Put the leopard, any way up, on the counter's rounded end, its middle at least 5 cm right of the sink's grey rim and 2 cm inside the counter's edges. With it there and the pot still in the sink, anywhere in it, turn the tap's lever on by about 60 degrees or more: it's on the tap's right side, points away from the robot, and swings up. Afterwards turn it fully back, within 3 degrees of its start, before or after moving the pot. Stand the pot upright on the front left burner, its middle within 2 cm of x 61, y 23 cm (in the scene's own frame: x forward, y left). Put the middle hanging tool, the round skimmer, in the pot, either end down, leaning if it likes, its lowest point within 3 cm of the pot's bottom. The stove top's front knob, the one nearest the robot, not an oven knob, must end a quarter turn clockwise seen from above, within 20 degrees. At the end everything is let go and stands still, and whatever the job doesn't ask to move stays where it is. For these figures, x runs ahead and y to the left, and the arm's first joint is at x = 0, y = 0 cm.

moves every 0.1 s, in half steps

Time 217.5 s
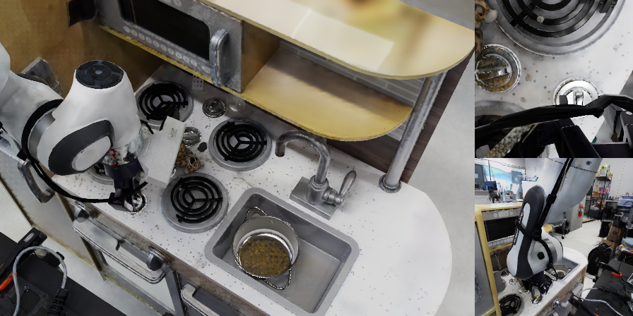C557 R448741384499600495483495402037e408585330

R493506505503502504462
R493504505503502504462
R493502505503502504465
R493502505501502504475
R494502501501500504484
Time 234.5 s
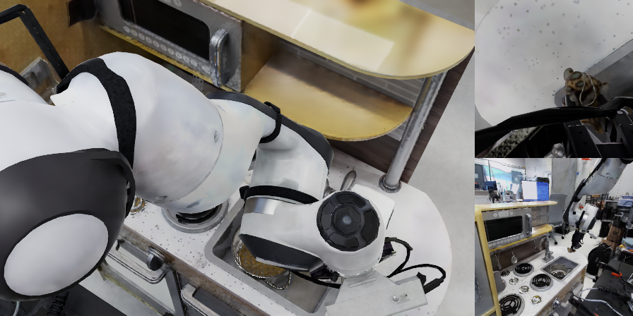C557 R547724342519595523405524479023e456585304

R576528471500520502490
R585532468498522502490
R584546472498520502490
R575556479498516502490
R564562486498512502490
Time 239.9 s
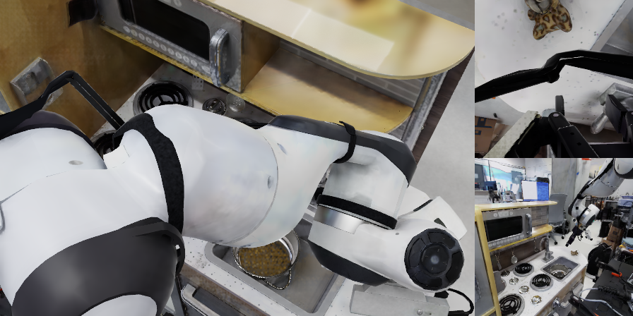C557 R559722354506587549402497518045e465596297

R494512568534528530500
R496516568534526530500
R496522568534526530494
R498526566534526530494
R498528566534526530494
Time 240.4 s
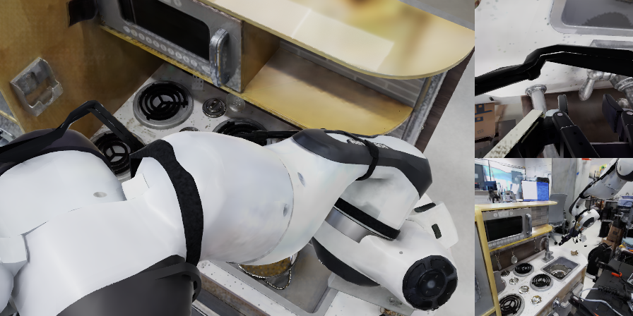C557 R554720368500574567408475528039e468599294

R498528564534526530500
R498528564534526530500
R496530564534526532500
R503542561523520525500
R509554556512512516500
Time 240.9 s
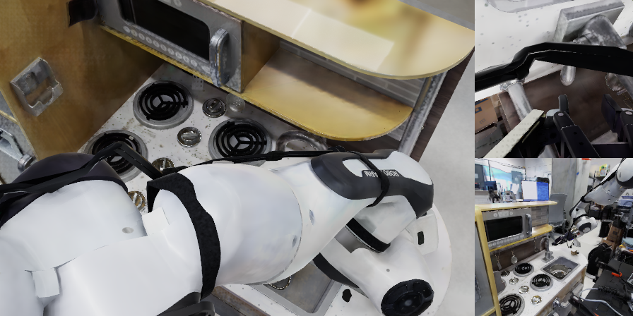C557 R551721381500558581417455533037e470607292

R514562552505506511500
R514564550501504506500
R510564546499504506500
R508558533
R507554527496502503500
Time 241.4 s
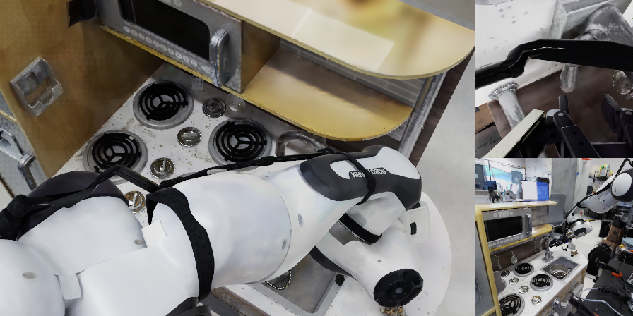C557 R552726390500555583419451532037e469618294

R508550519494502503500
R508548515494500503500
R507548511492500503500
R503548508492500503500
R501550510492500503500
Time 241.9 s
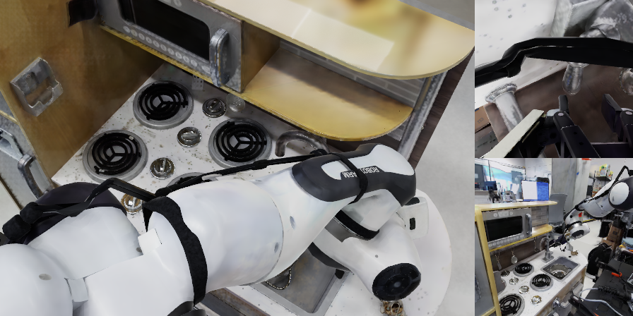C557 R553728393501554584419451532037e467625295

R499548508492500503500
R497548506490498503500
R498546504490498503500
R496542500490498503500
R494540497490498503500
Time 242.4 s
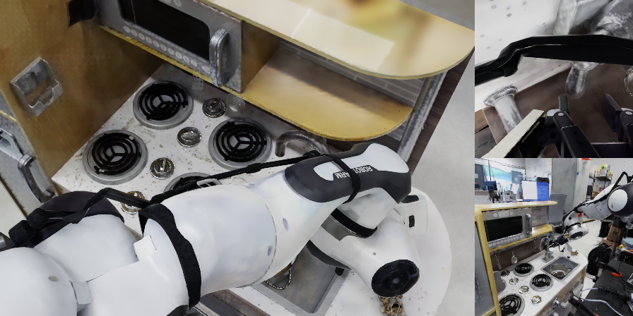C557 R554729395501554584419451533037e466629296

R493538495490498503463
R493538493490498503463
R491536495490498503466
R484536500491498505475
R479534503493496505483
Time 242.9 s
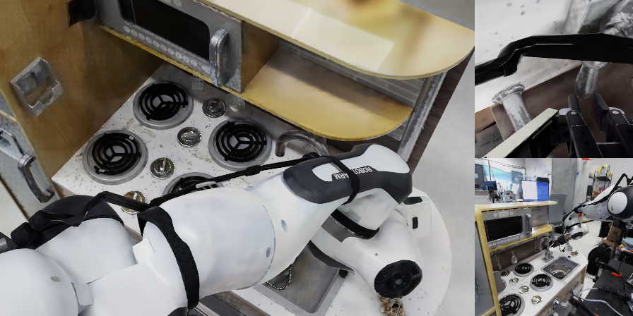C557 R555730394502555583419452534017e466631296

R479534503493496505483
R477532503496496503483
R477530503496496503490
R477530503496496503490
R477530503496496503490
R477530503496496503490
R477530503496496503490
R477530503496496503490
R477530503496496503490
R477530503496496503490
R477530503496496503490
R477530503496496503490
R477530503496496503490
R477530503496496503490
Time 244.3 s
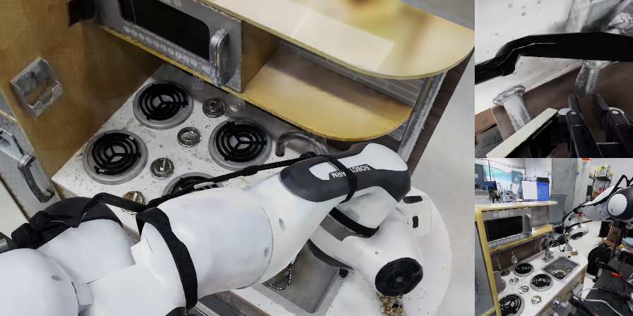C557 R556730394502556583419452534017e465632296

R477530503496496503522
R477530503496496503522
R477530503496496503522
R486524500496498503514
R499510496498500502505
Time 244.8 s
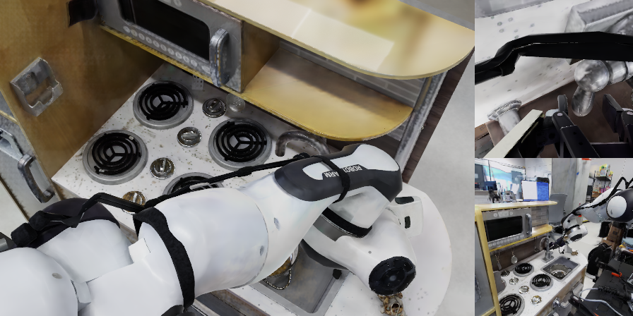C557 R552734395500557582419452534039e465633297

R502502496
R504498499
R504496499
R504498499
hold
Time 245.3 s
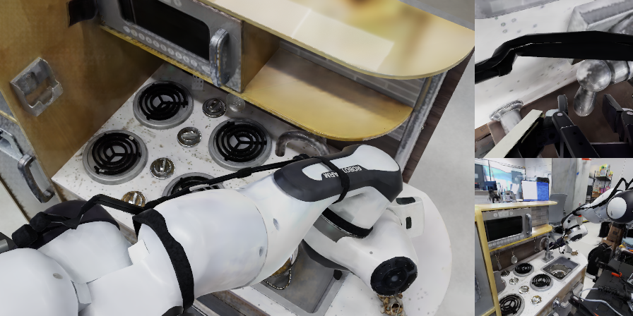C557 R553734395500557582419452534039e464634297

hold
hold
hold
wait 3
R500498500500500500461
R500498500500500500461
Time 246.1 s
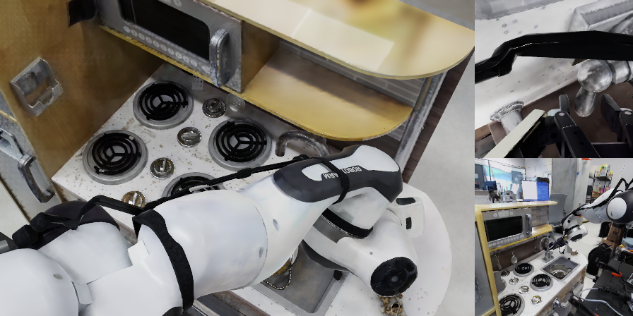C557 R553734394500557582419452534031e464634296

R500498500500500500464
R500498500500500500474
R498500502500500502478
R498500502500500502478
R498500502500500502478
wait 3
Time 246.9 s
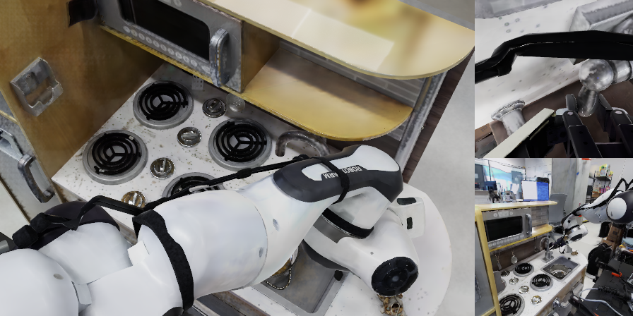C557 R553734394500558582419452534022e464634296

hold
hold
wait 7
R496490500501496494490
R494484497501492490490
R491470491500486480490
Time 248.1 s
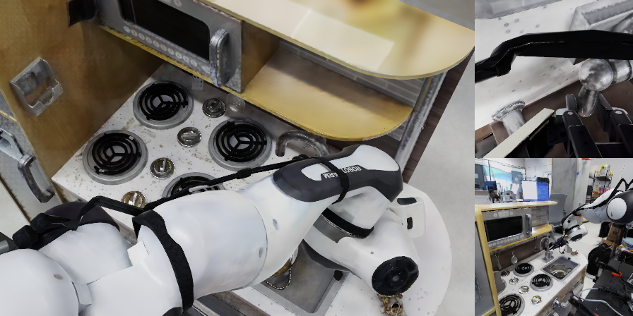C557 R553734394500558582419452534022e465634296

R486458484502478470490
R481450475500474464490
R478446467500474464490
R473448458501474462490
R468452452501476462490
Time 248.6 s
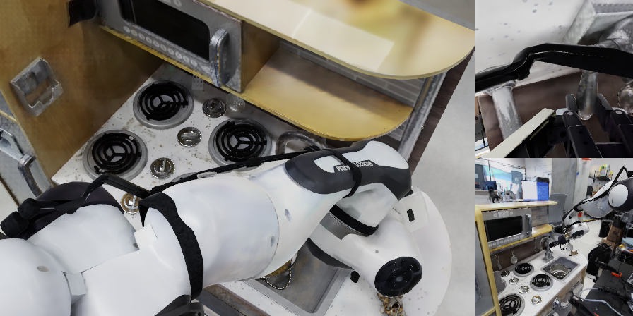C557 R552729392499557582408468522022e467624296

R464460445500476464490
R465468443500478466490
R466476447499482472490
R468482450497484473490
R470488452497486475490
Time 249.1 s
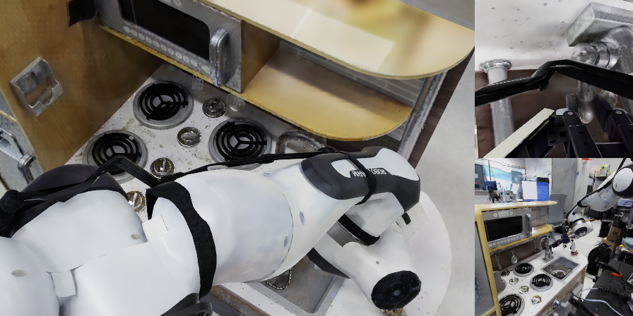C557 R549725387499556583402482510022e470614294

R471492454497488477490
R473494456497488479490
R473498458497488477490
R473500456497488477490
R475500461497490479490
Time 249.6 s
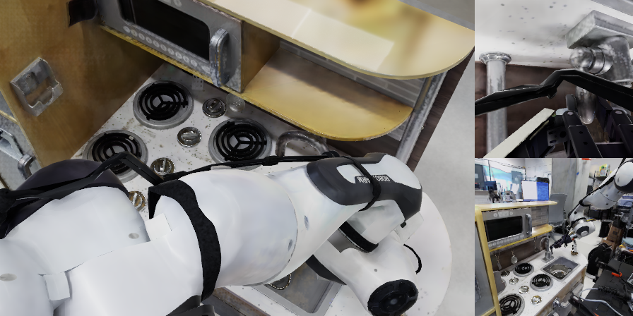C557 R547725384499556583400492504022e470610292

R476502465496494485490
R480502467495496489490
R480502469495498491490
R480502469495498491490
R481502471495498491490
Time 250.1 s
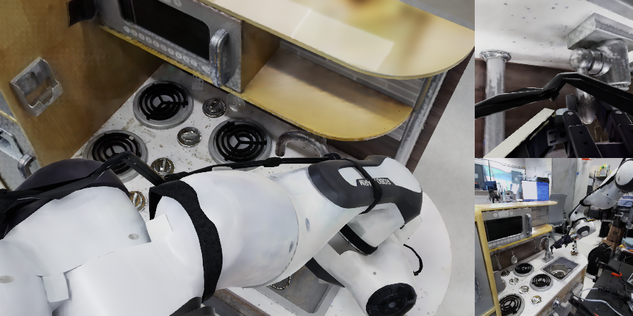C557 R547725384499556583400494502022e470609292

R481502471495498493490
R481502471495498493490
R481502471495498493490
R485500478497500494490
R490500485497500496490
R491500491
R496502498496502500490
R500502504496504503490
R503502510495506505490
R504502515495508505490
R508504519497510508490
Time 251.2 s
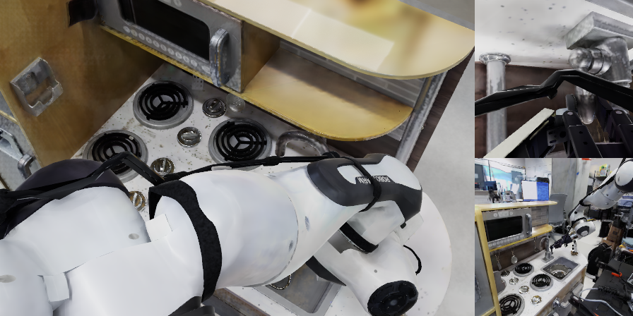C557 R547725384498556583401490505022e470610292

R511506524497512510490
R512508530497512512490
R513508528497510510490
R514512530497510510490
R514516532499512512490
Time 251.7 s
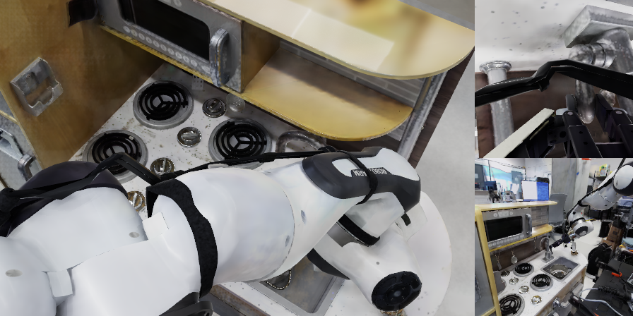C557 R549725387498557582403479512022e470613294

R516518534498514514490
R514522532498514514490
R514524532498514514490
R512526532500514514490
R512530530500516516490
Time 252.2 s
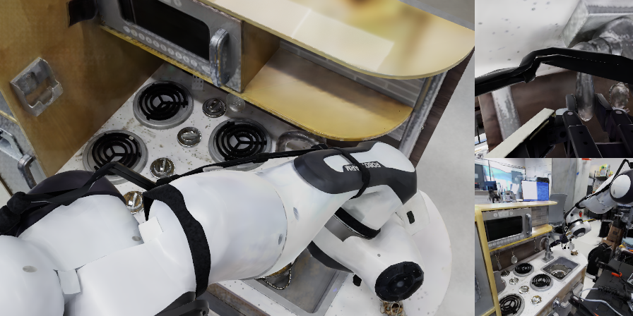C557 R551727390499557582408467522022e468619295

R511532528500516516490
R509530525500514514490
R507530521499512512490
R506530519499512512490
R502526516499508508490
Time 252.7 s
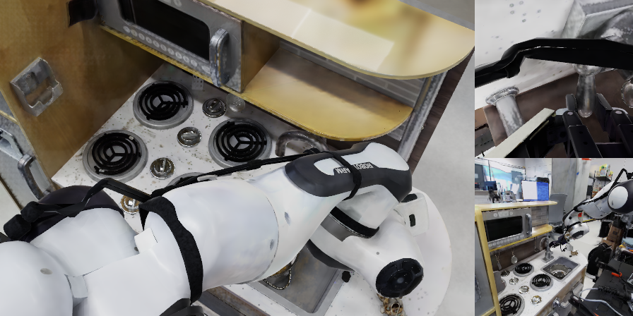C557 R552730393499557582415456530022e467627296

R502524514499506506490
R501522512499506506490
R501522512499506506490
R501522512499508506490
R499522510
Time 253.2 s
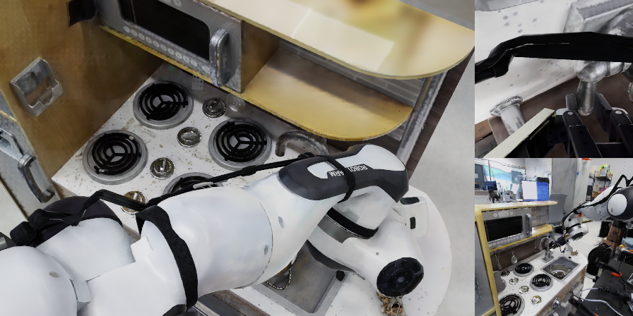C557 R553732393499557582420450533022e465632296

R499524510
R499520510
R499518510
R497516508499498494490
R497514508499498492490
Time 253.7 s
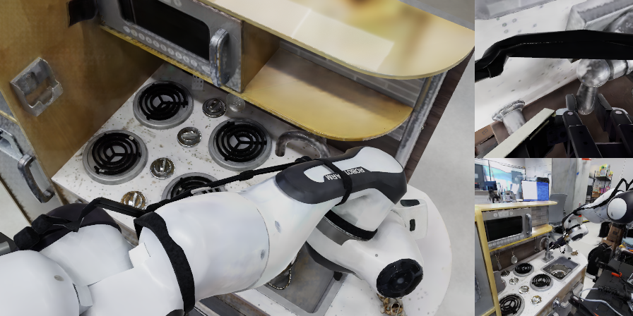C557 R553733394499557582421449534022e465635296

R497514508499498492490
R497512508499498492490
R497512508499498492490
R497512508499498492490
R499504506500500496490
R501494504500500500490
R501496504
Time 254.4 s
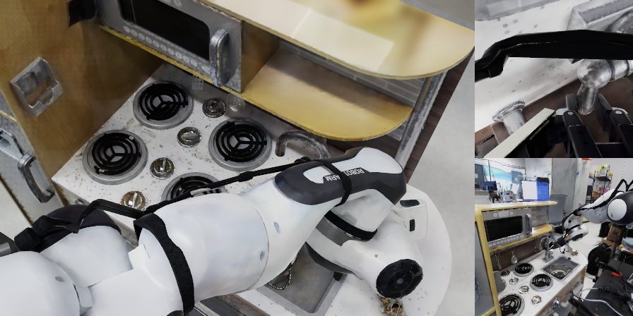C557 R553734394499557582421449534022e465635296

R501498504
R501500504
R501502506
R501502506
R501502506
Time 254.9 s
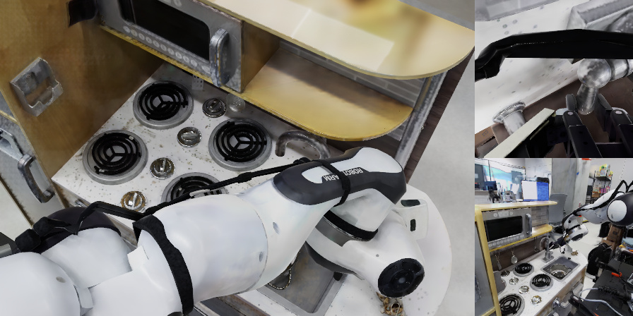C557 R553734394498557582422448535022e464636296

R501502506
R501502506
R501502506
R501502506
R501500504
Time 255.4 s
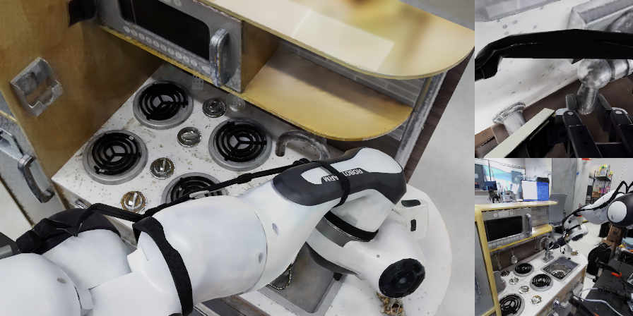C557 R553734394498557582422448534022e464637296

R501500504
R501496504500502496517
R500490504500502496517
R500488500500502496518
R503486492500502496511
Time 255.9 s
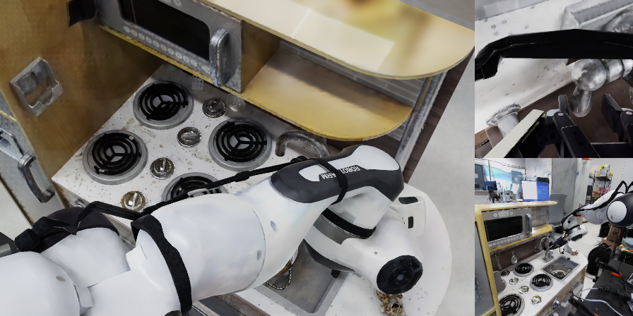C557 R552734395497557582422447534039e464636296

R509482479500502496505
R510478471
R508474467
R507470463
R504474466
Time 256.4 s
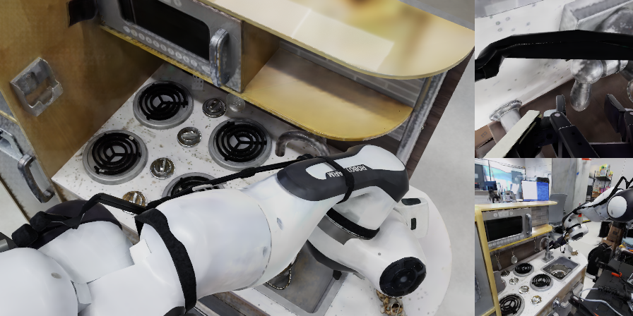C557 R553732393497557582422447534043e465632296

R502474466
R500474466
R500478470
R500476468
R500472468501502494500
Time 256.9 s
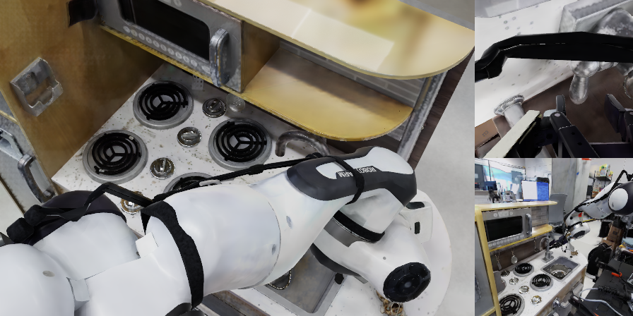C557 R553730391497557582422447534043e467627295

R500474470501502494500
R502470468501502494500
R502468468501502494500
R502470468501502494500
R500468470501502494500
